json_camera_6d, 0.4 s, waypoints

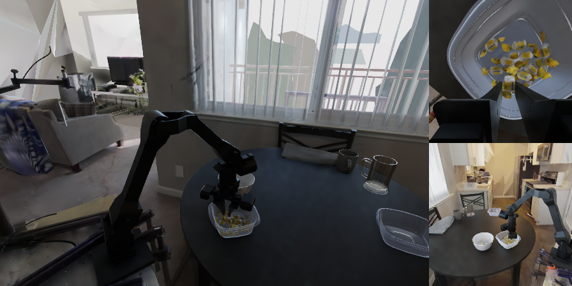R 42 253 792, 0 91 41, 93 16 -34, 14. Camera 617, 0 -91 -41
{"arm": {"position": [0.042, 0.253, 0.792], "rotation": [0.379, -0.374, 0.846, 0.925, 0.157, -0.345], "gripper": 0.014}}

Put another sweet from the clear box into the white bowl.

{"arm": {"position": [0.055, 0.181, 0.836], "rotation": [0.502, -0.357, 0.788, 0.865, 0.210, -0.456], "gripper": 0.000}}
